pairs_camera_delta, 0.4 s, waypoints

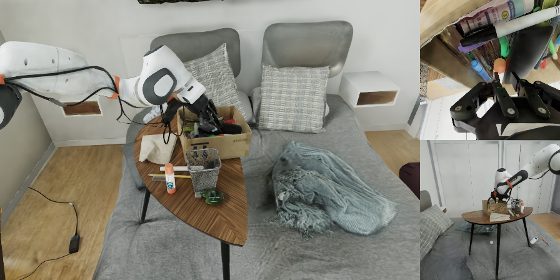R 30 -41 1015, 57 64 51, 16 -70 70, 28. Camera 652, 0 -82 -58

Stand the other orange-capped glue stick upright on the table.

position x=+2 y=+19 z=+3 rotation rx=-1.0 ry=-0.1 rz=+0.1 grip=-1
